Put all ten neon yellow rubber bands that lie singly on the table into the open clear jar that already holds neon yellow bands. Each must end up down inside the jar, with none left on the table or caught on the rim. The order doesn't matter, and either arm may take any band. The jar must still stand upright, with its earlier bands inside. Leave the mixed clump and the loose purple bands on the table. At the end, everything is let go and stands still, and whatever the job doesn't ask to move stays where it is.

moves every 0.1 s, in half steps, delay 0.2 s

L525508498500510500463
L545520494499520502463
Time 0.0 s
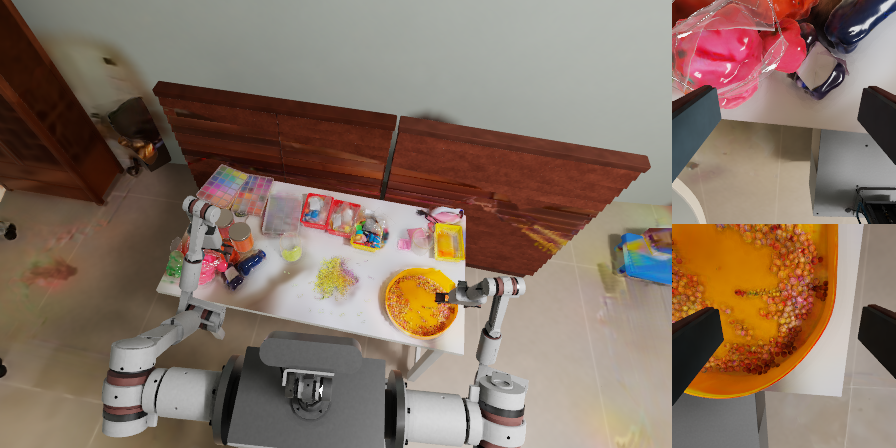C557 R602802367501597523599502489078e616796305 L401797402499600499600501490079e393785350

L586534489499548502473
L618544485500570500492
L625550483500582500500
L625554483499590502500
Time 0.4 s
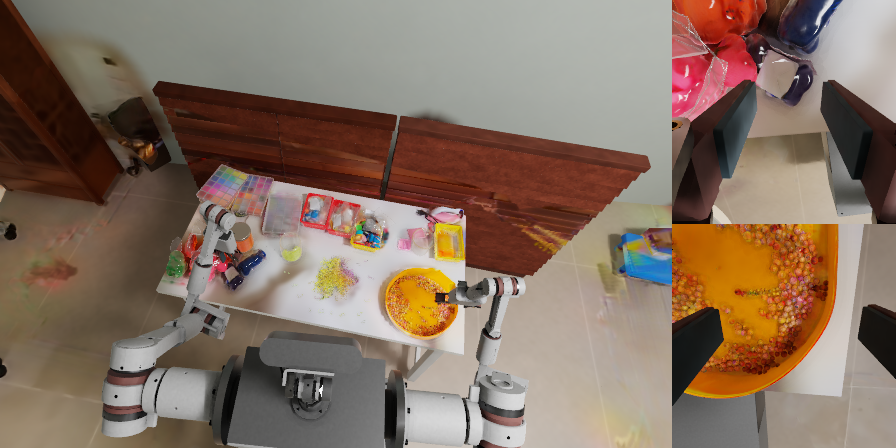C557 R602802367501597523599502489078e616796305 L420803401500600500590501457041e396786349

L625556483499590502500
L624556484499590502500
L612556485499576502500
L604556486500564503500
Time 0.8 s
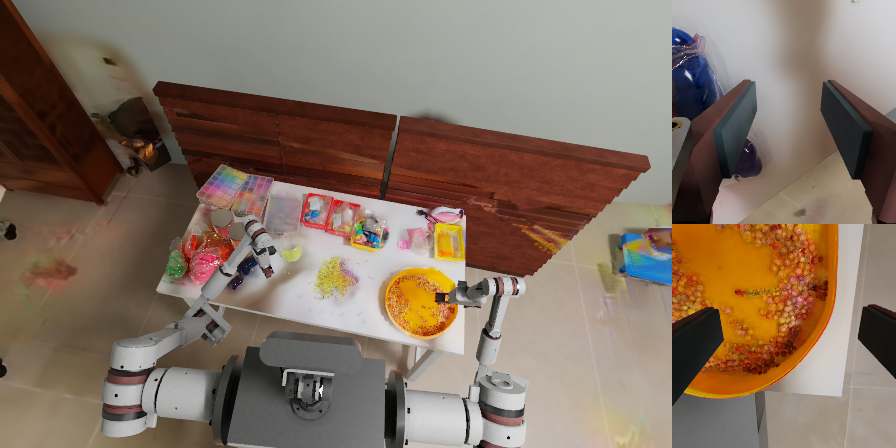C557 R602802367501597523599502489078e616796305 L449814398501600500539500408041e400786349

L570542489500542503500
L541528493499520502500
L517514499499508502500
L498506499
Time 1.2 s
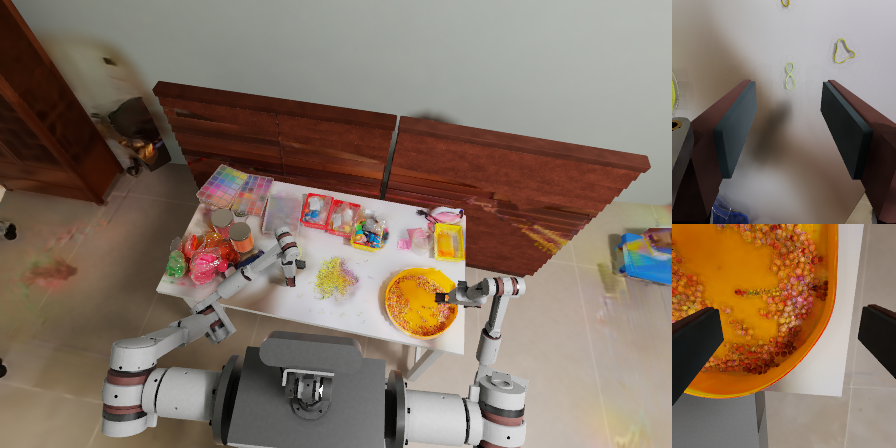C557 R602802367501597523599502489078e616796305 L467823396502600500506500400041e404784352

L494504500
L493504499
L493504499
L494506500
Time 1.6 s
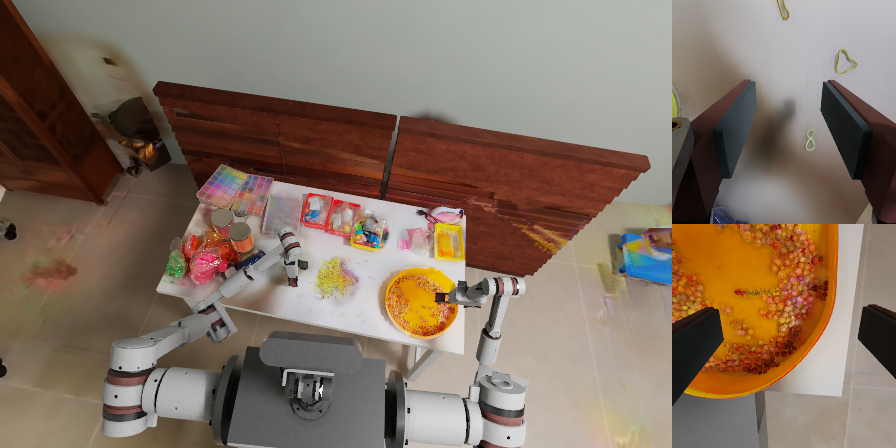C557 R602802367501597523599502489078e616796305 L468823396502600500505500400041e405784352

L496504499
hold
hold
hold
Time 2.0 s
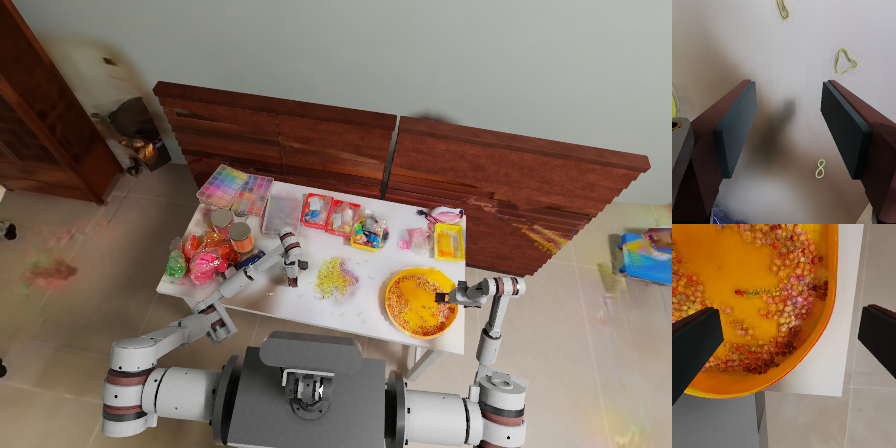C557 R602802367501597523599502489078e616796305 L468823396502600500505500400041e404784351

L479500490
L456500481
L434502473
L419502465
L429502469
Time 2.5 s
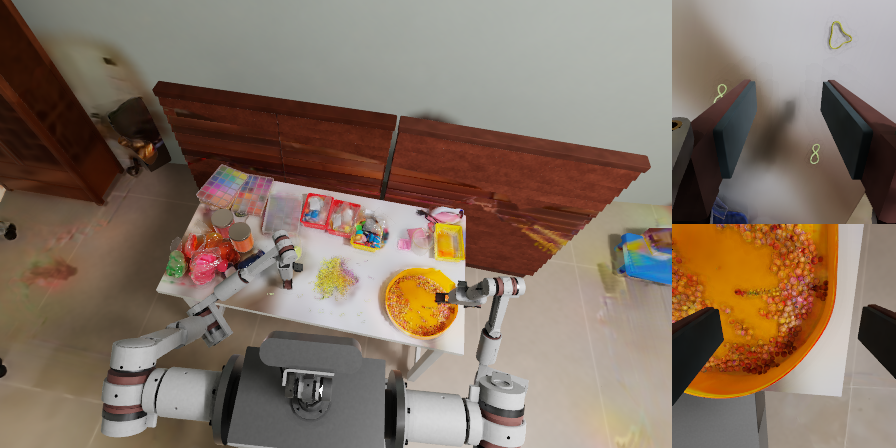C557 R602802367501597523599502489078e616796305 L459823392501600500505500400041e398787349

L441502473
L459502483
L472502489
L487500494
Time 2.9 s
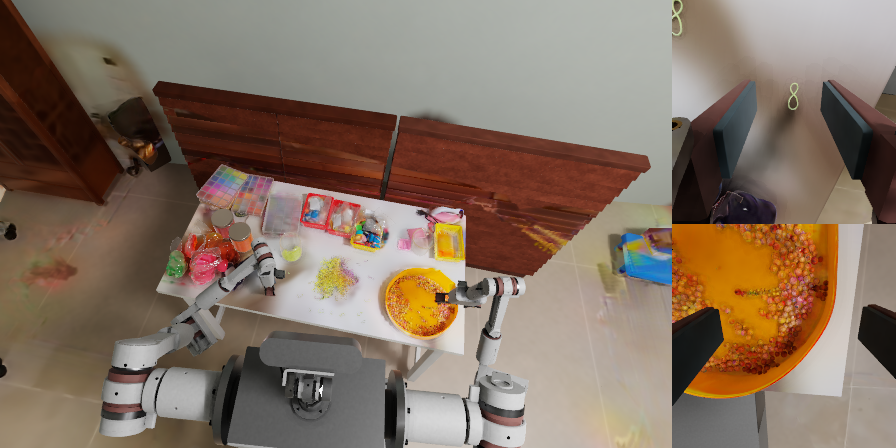C557 R602802367501597523599502489078e616796305 L446824387501600500505500400041e388790344

hold
hold
hold
L500512500500500500483
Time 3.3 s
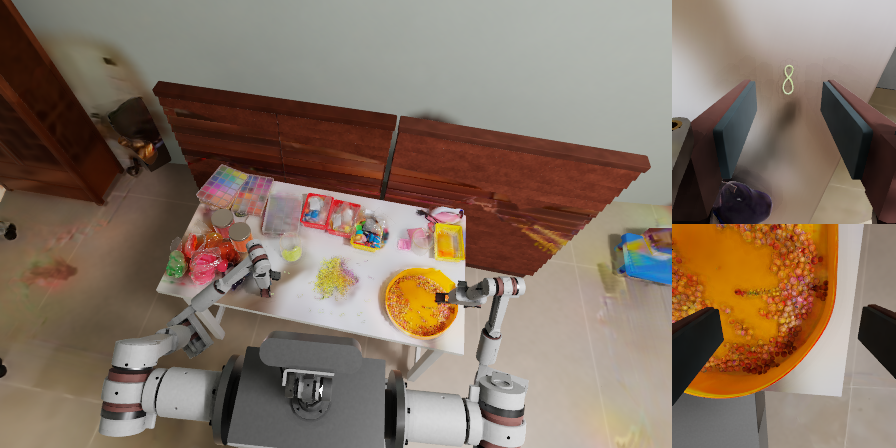C557 R602802367501597523599502489078e616796305 L445824386501600500505500400041e386791342

L503526500500500500483
L501526498500500500488
L500524500
L500518500
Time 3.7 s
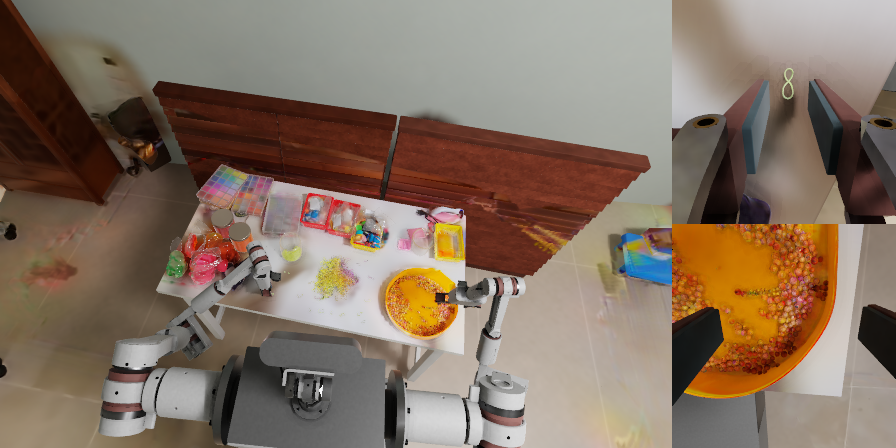C557 R602802367501597523599502489078e616796305 L445827386501600500505500400024e385791341

L498510499
L500506500
hold
hold
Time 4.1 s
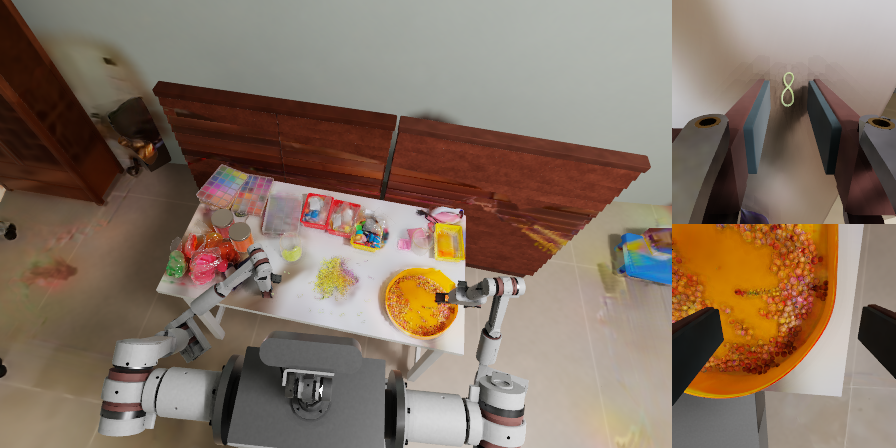C557 R602802367501597523599502489078e616796305 L445830386501600500505500400024e385792340

hold
L500502500
L500504500
L498504499
L498504499
L500506500
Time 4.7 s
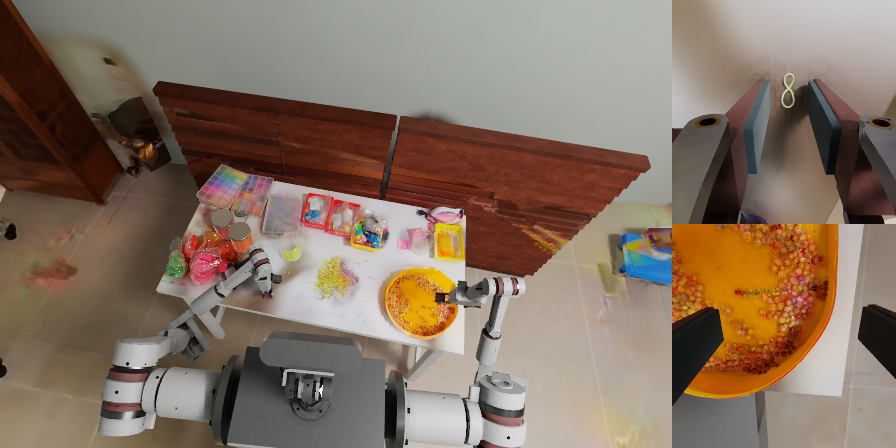C557 R602802367501597523599502489078e616796305 L445831386501600500505500400024e384792340

L500506500
L500504500
L500504500
L500506500
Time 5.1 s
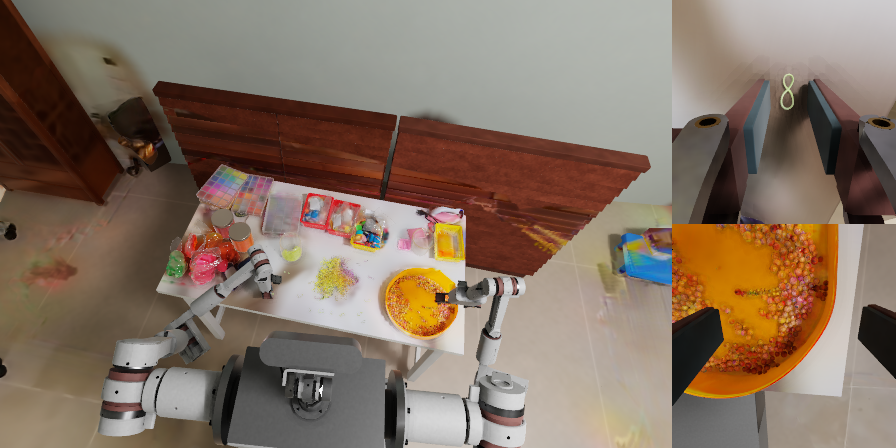C557 R602802367501597523599502489078e616796305 L445831386501600500505500400024e384793339

L500506500
L500504500
L500504500
L500500500
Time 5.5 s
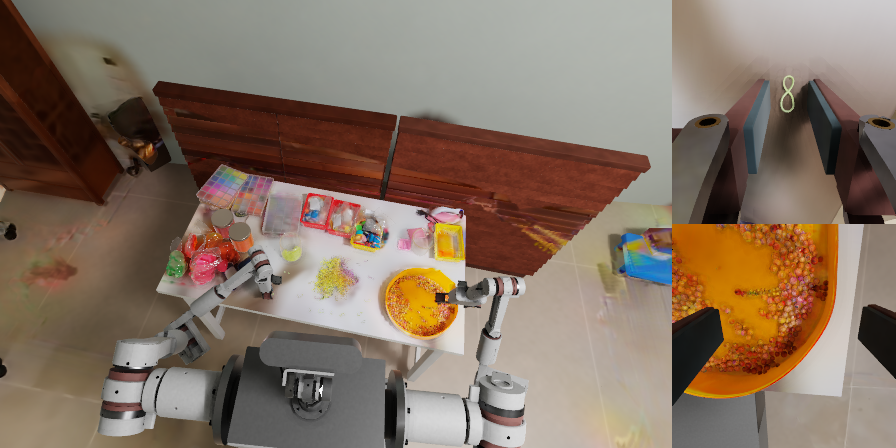C557 R602802367501597523599502489078e616796305 L445832386501600500505500400024e384793339

L500500500
L500500500
L500498500
L498496499
hold
L500500500500500500476
L500502500500500500476
L500502500500500500488
L500500500500500500493
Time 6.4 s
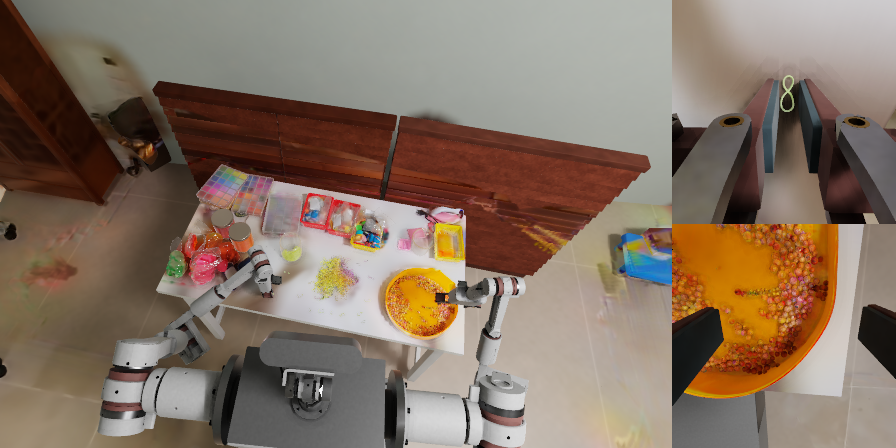C557 R602802367501597523599502489078e616796305 L445832386501600500505500400008e384793339

L500500500500500500493
L500502500500500500493
L500480503
L503456505
L514424530
L521400552
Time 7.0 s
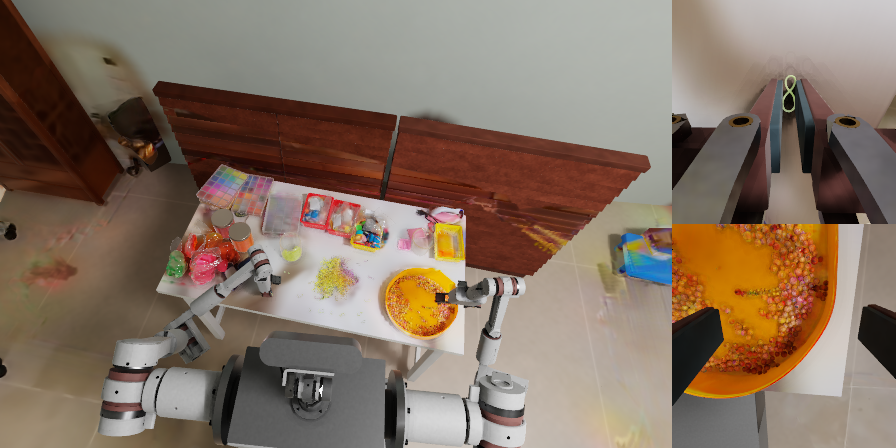C557 R602802367501597523599502489078e616796305 L445826387501600499505499400008e387789345

L532400577
L536410591
L541426603
L544440611
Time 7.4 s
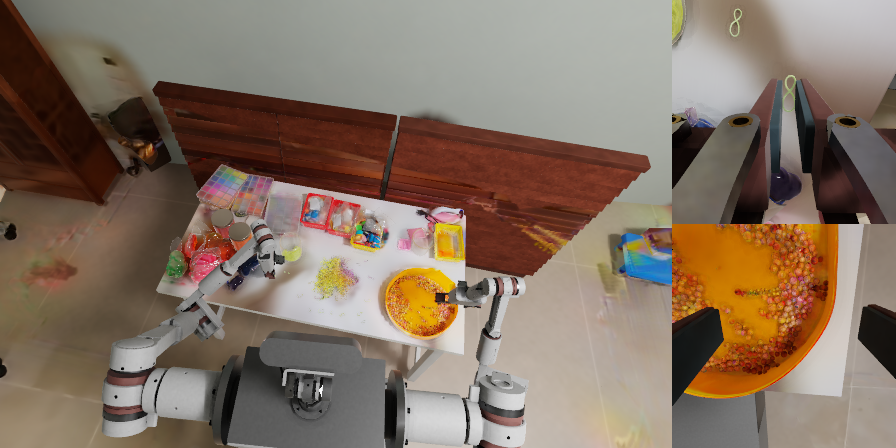C557 R602802367501597523599502489078e616796305 L450808401501600500505500400008e396779357

L541466609
L538490606
L527506573
L516514543
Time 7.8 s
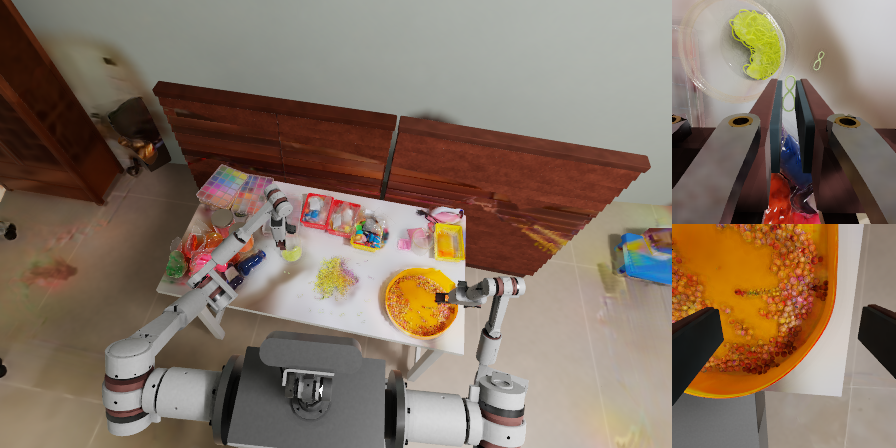C557 R602802367501597523599502489078e616796305 L459802424501600500505500400008e404764369

L506512518
hold
hold
hold
